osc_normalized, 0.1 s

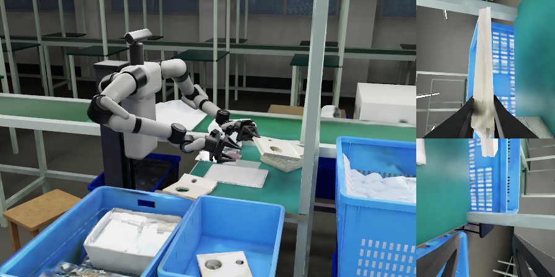R 490 -164 188, 84 40 -37, 40 2 92, 52. L 507 91 163, 83 -53 -18, -24 -4 -97, 16. Camera 934 -1643 812, -33 88 -34, 94 35 0

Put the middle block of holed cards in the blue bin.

[0.015, 0.118, 0.023, 0.041, -0.072, 0.128, -0.19, 0.000, -0.050, 0.031, -0.019, 0.001, -0.133, 1.00]
